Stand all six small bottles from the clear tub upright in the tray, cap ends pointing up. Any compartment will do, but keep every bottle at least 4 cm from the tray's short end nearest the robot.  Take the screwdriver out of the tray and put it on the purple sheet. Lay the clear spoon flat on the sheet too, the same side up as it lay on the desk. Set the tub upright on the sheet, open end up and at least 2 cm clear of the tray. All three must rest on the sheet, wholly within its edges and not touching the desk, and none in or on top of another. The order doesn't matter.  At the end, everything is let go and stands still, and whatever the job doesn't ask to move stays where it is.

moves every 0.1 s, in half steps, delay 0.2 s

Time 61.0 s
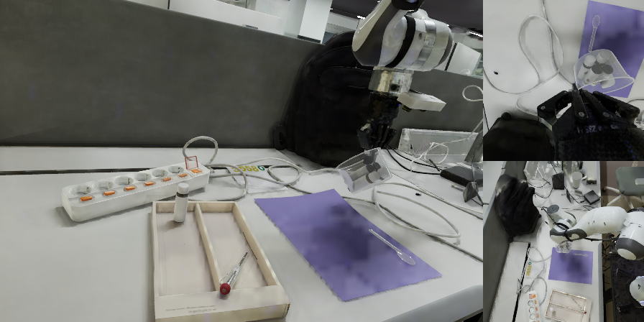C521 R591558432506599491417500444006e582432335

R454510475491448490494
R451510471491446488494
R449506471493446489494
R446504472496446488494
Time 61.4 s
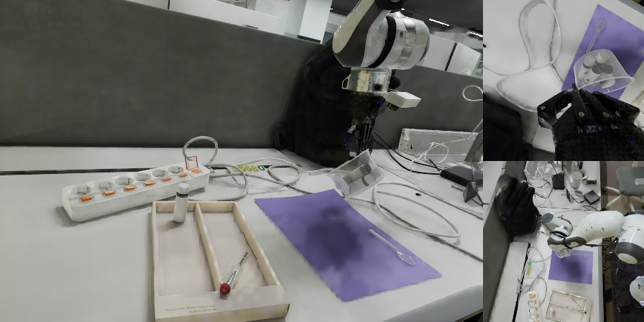C521 R581560429512599489436499424006e579432335

R445504471496448488494
R444504473498448489494
R442506472498448489494
R451510476499450485494
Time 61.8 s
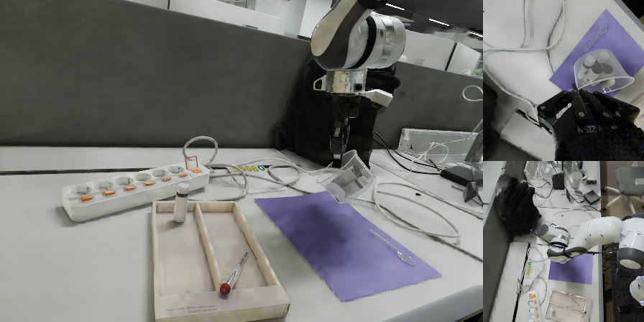C521 R570562425519598490460499409006e574431333

R461516479499452478494
R475524482498454471494
R481530487500458466494
R488538491501460462494
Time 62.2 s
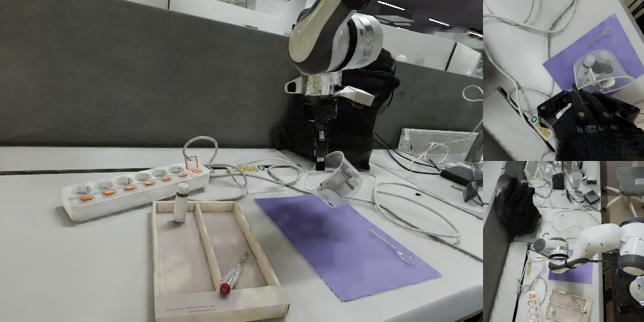C521 R559564420528596495485499401006e569430331

R495542496504466461494
R504536501503478469495
R509532505505486470495
R516526510507492470495
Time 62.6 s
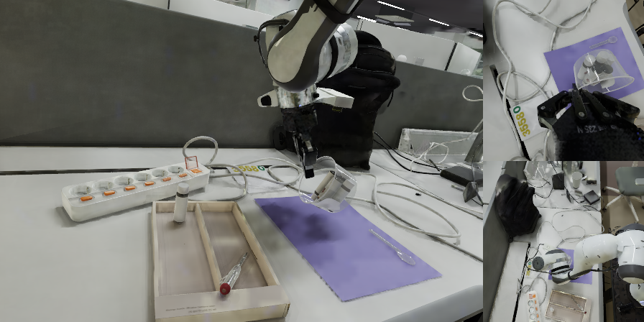C521 R553568416542591502508499400006e561432330

R520518516508496473495
R518518520507500475495
R518516521507504475495
R518514526507504475495
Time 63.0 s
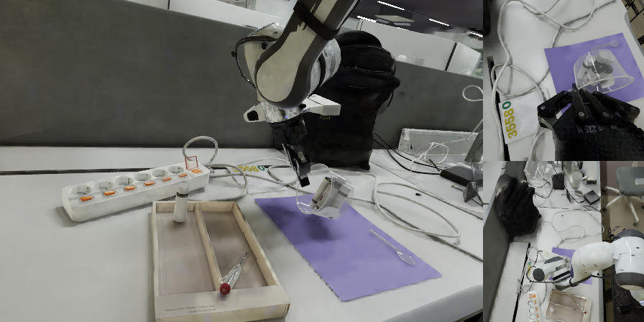C521 R551572414550586507516498401006e556435331

R516516527508506473495
R514518526508504471495
R514516526510504474495
R516512527509504480495
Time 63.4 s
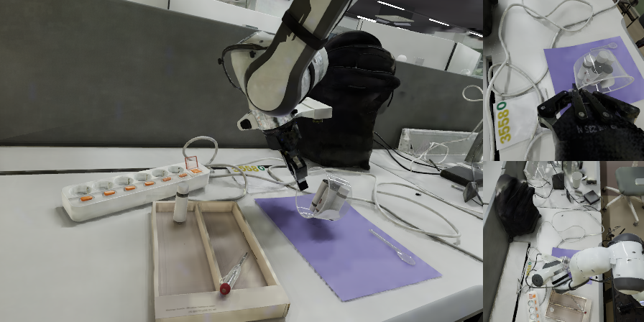C521 R551574414557582507516497401006e553438331

R518508528508506484495
R521502529507506488495
R524498528507506488495
R523498525506506489495
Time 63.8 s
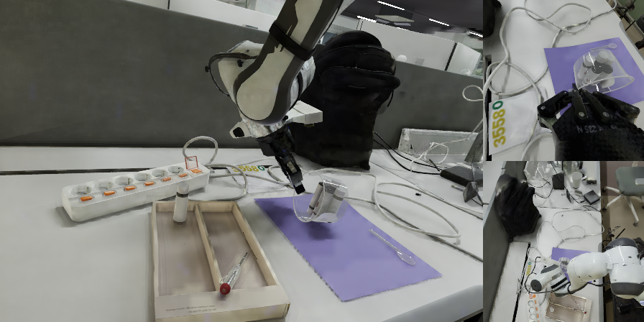C521 R550576414561579508516498401006e549441332

R521498523506504489495
R516502521505504491495
R510504514504502495495
R504504508
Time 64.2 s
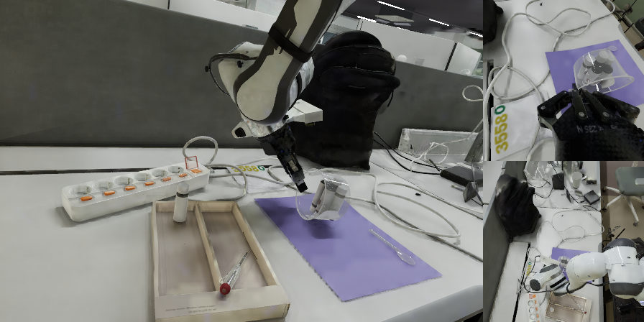C521 R552576416563577508515499401006e549442332

hold
hold
R499496497
R499496497
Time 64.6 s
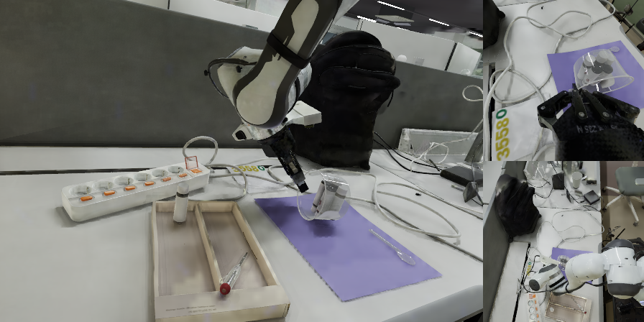C521 R553577417565576509514500401006e549444333

R501496496
R501496496
R501496496
R501496496
R501496496
R501496496
R501496496
R501496496
R501498496
R502498494
R502500494
hold
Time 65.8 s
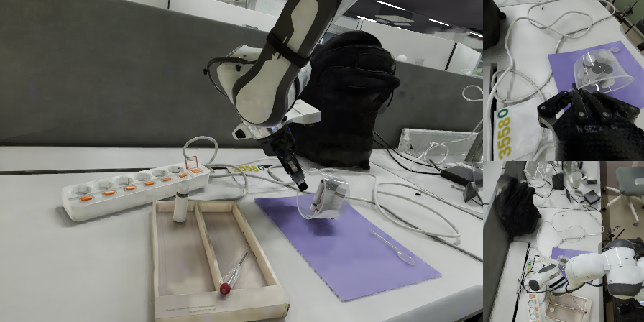C521 R553576418565576509514500401006e548444333

hold
R496502500500500494495
R494502500502500488495
R491502501502500484495
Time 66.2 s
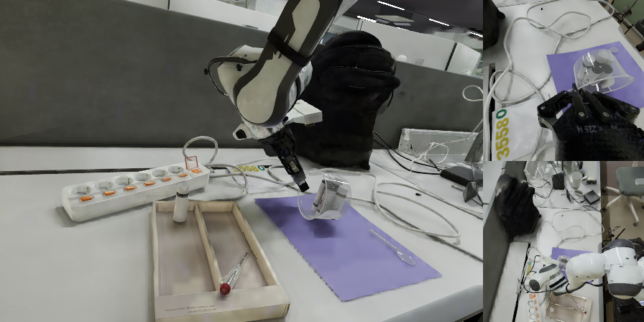C521 R553576417565576509514500401006e548443333

R487504506505500481495
R488506510506500479495
R487510517506500479495
R489512517506500479495
